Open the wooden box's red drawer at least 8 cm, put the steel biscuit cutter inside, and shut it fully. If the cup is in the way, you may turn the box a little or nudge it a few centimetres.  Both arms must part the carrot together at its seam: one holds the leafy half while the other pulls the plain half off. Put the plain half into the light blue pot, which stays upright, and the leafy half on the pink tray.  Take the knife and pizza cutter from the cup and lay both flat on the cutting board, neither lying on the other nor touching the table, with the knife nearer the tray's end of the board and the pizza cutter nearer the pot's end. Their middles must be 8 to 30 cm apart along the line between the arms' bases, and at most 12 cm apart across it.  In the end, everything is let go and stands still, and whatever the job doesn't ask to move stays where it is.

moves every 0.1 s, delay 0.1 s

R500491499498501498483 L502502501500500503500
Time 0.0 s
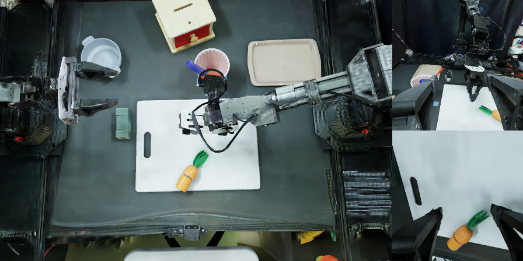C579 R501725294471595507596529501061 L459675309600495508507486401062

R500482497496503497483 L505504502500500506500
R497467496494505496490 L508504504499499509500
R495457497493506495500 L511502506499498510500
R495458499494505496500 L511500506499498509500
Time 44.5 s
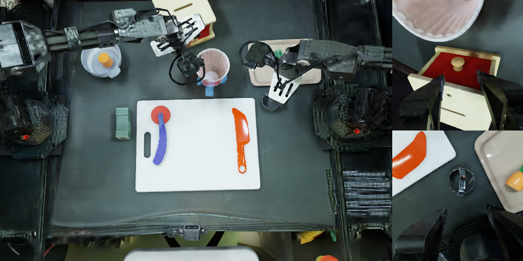C579 R558717321498600501547500588049 L497723363528591531415539463043

R502526498499507499500 L509524513
R502522499499505499500 L507519510
R503520498499504499500 L506514507
R503519498499503499500 L504511507
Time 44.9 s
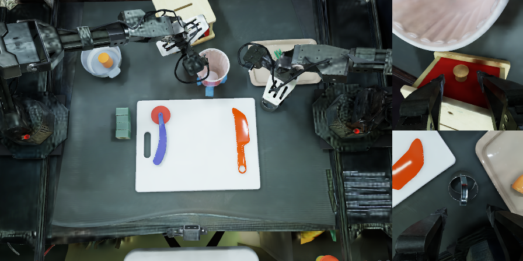C579 R557724321498600501553500585049 L500730366528591531416539463043

R504519498499503499500 L503510507
R504516499499503499500 L501508508501499500500
R504513499 L499506508
R504511498 L498503507
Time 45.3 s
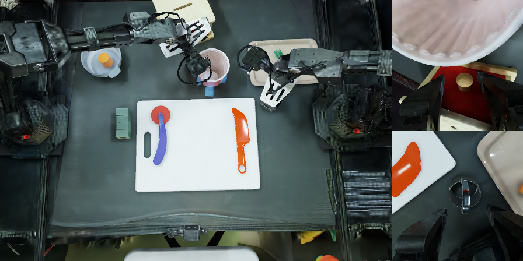C579 R557729320498600501556501583049 L502733367529591531415539464043

R505511499 L497502507
R505512499 L497501506
R505512499499501498500 L497500505
R505509499 L497499506
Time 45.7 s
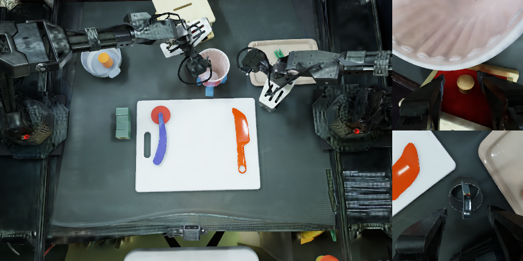C579 R557732320498600501556501583049 L502733367529591531415539464043

R505506498 L497499506
R506505499 L497499505
R506504499 L497499505
R505504499 L497500505
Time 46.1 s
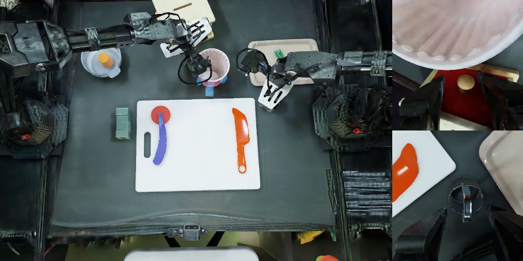C579 R557732320498600500556501583049 L502733367529590532416539464043

R506504499 L498500503
R504502499
R502501499
hold
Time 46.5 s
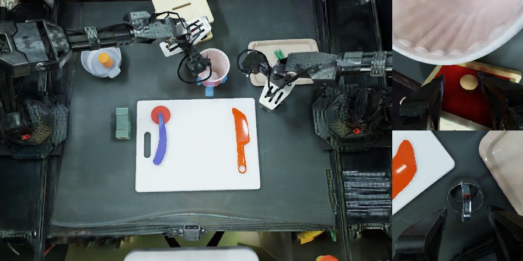C579 R558733320499600500556500583049 L501733368528590532416539463043

hold
R501501501500501500460 L495501501500503499500
R500500500500500500460 L491501501501506499500
R500500500500500500464 L482500503503511499500
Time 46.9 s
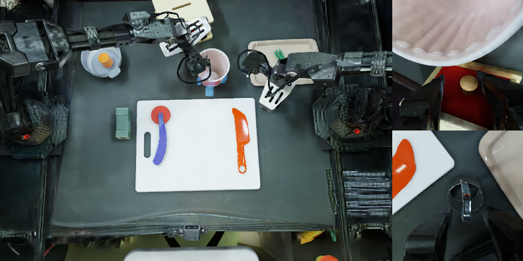C579 R558733320500600500556500583017 L501734368530590531415540466043

R500500500500500500483 L478497504504512499500
R500500500500500500491 L483497503504509499500
R500500500500500500491 L485497503504506498500
R500500500500500500491 L486498503505505498500
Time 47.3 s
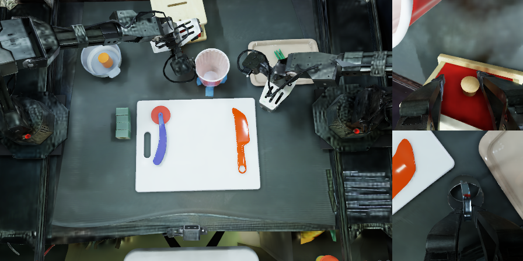C579 R558733320500600500556500583010 L495734369534589531411542480043

L486497504505505499500
L488497503505504499500
L489497502504503499500
L491497502504503499500
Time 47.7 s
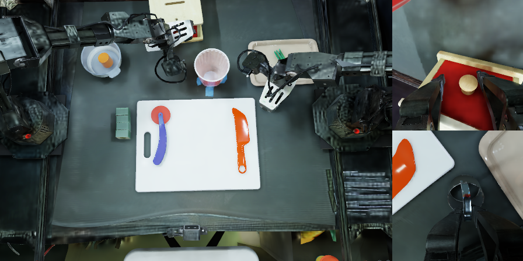C579 R558733320500600500556500583010 L492734370537586535411543488043

L490498503505503499500
L491498502505503499500
L493498501503501499500
L495497500
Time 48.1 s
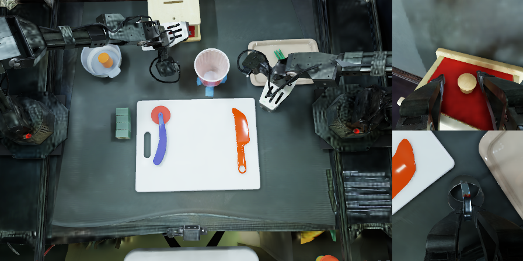C579 R558733320500600500556500583010 L489734372538584538410544494043

L497497499
L497497499
L497498498
L497498498
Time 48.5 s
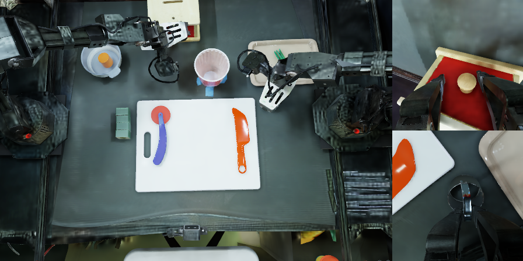C579 R558733320500600500556500583010 L489734372538584538410544494043

L499498498
hold
hold
hold
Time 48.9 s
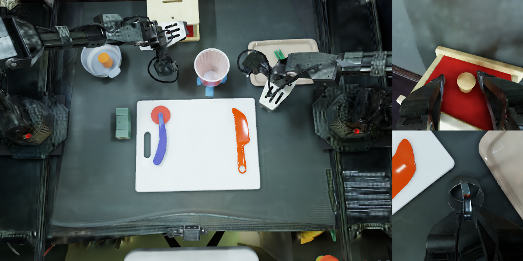C579 R558733320500600500556500583010 L488734372538584538411544493043

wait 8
R500491500501501500491 L500500499500500499460
R500481500501502501491 L499500499500500500460
R497468501501504502491 L499501498500500500471
R494459503501504503491 L499501498500501500480
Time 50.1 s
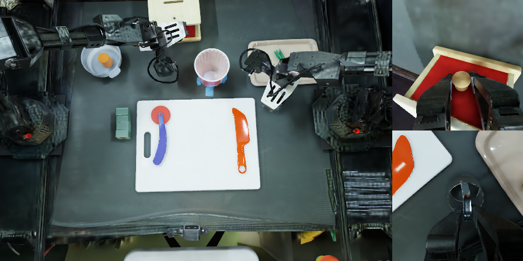C579 R559729320501600500559500581010 L488734371539584538411545492022

R494462503501503503491 L499501499500501500480
R489462506501504503491 L499501499500501500480
R483460510501506503491
R482462512501506503491 L499500499
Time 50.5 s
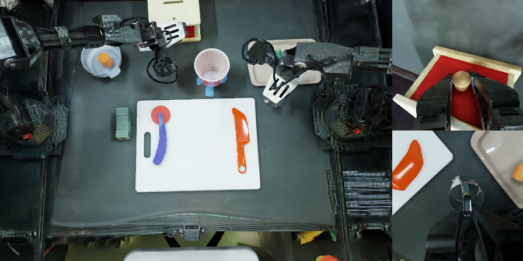C579 R557716321499600500563500578010 L488734371539584538411545493022

R477467516501506503491 L500500497
R472471519501507503491 L500500495
R469473521501507503491 L500501493
R467473522501506504491 L500500487
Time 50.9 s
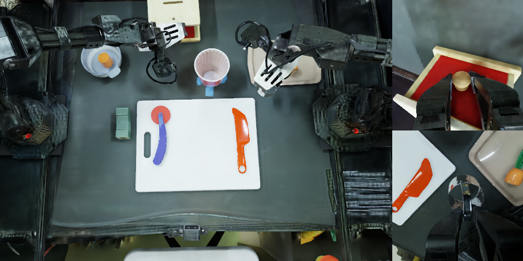C579 R549707325498600501569501573010 L487734371539584538411545493022

R466474523501506504491 L501501481
R466474523501507504491 L502501477
R476481517501505503491 L502500482
R476481517501505503491 L501501478
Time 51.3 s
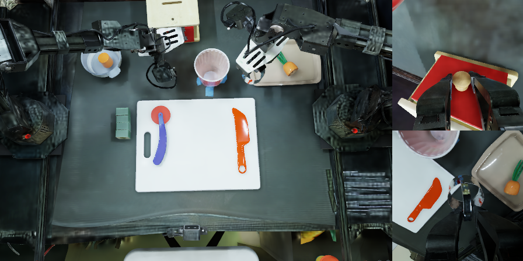C579 R539701332496600501573502568010 L488734366539584539411545493022

R471478519501506503491 L502501472
R466475522501506504491 L502501466
R477481516501504503491 L502501475
R476485517501505503491 L501501477
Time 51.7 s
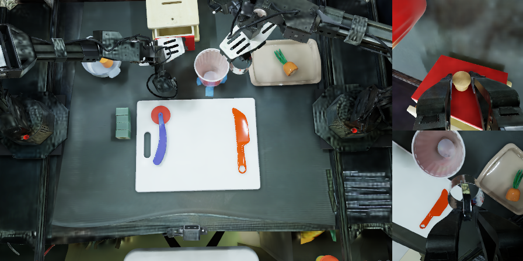C579 R530696337495600502577503563010 L488734358539584538411545493022

R470487521501506504491 L501501476
R466487524502507504491 L501501472
R465491525502507504491 L501502475
R464495525502507504491 L501502481
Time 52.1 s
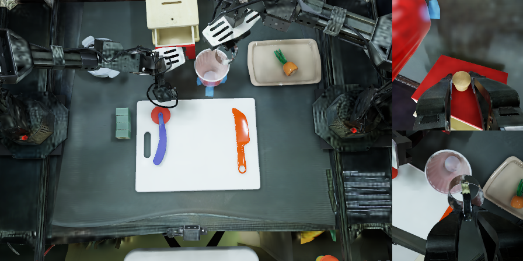C579 R519695343494600502582504557010 L489734351539584538411545493022

R464498526502507504491 L501501483
R464499527502507505491 L501501488
R465499527502507505491 L500502491
R465499526502507505491 L500502494
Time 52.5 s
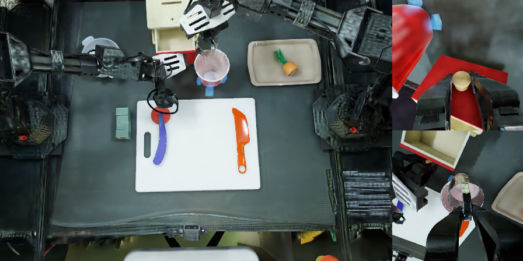C579 R506699351492600503586505550010 L489734348539584539411545493022

R476495518502505504491 L500502495
R479494516502505504491 L501501495
R479493517502505504491 L501501495
R479493517502504504491 L500501496
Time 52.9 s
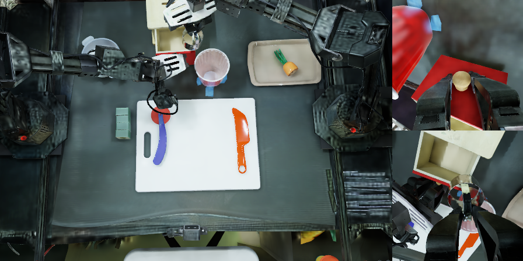C579 R497702355491600503589506545010 L489734348539584538411545493022

R483492516503504504491 L500501497
R486491513503503504491 L500501498
R491488509502502504491
R492487508502502504491
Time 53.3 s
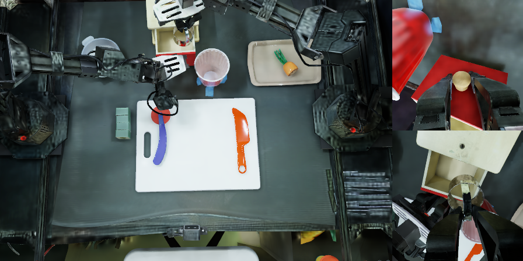C579 R492704359491599504590506542010 L489734347539584538411545493022

R492487509502502504491
R492488508502502504491
R492488508502502503491
R492487508502502504491
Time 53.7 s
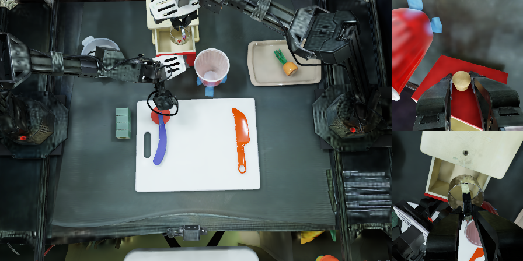C579 R490704360491599504591507540010 L489734347539584538411545493022

R493487508502502504491
R495486507502502504491
R497485505502501503491
R499485504502501503491
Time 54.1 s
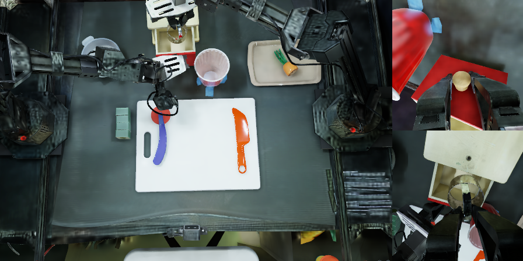C579 R488705361491599504592507539010 L489734347539584538411545493022

R499485503502501503491
R499484503502500504491
R498484504503500504491
R499486503502500503491
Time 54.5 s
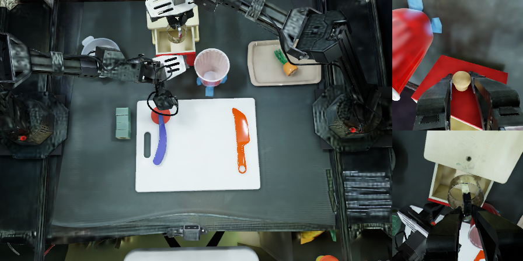C579 R488705361490599505592507539010 L489734347539584538411545493022

R500487503502500503491
R500490501
R501494501
R501498500
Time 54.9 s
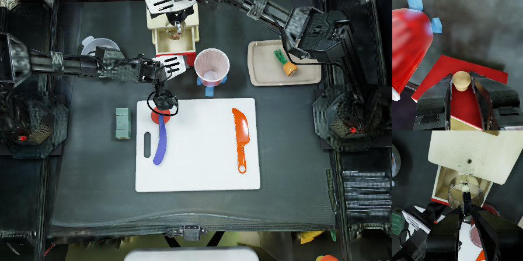C579 R488701362487599506592509539010 L489734347539584538411545493022

hold
hold
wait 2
R501502499
hold
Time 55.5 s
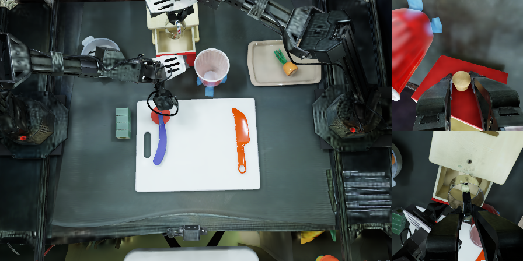C579 R488701362487599506592509539010 L489734347539584538411545493022

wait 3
R499504497499500499491
R497506495
R496516492498500497491
R494526491497500496491
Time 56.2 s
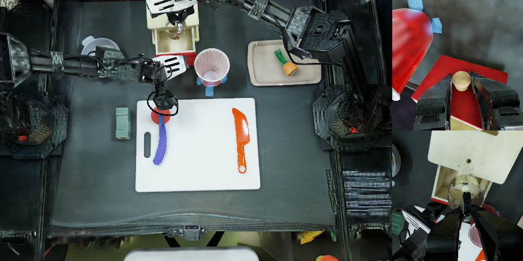C579 R488702362488599506592509539010 L489734347539584538411545493022

R493539492496500494491
R493548493496499493491
R494543493497499494491
R495548495496500494491
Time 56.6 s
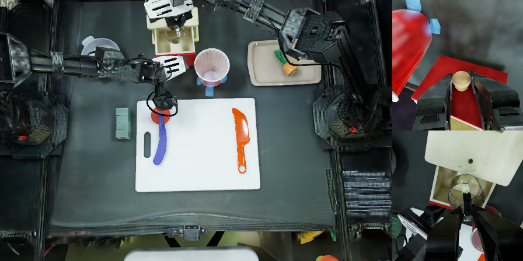C579 R487707361490599505592508539010 L489734347539584538411544493022

R496553497496500493491
R500555501496501491490
R503555507496502491490
R506554512497503491490
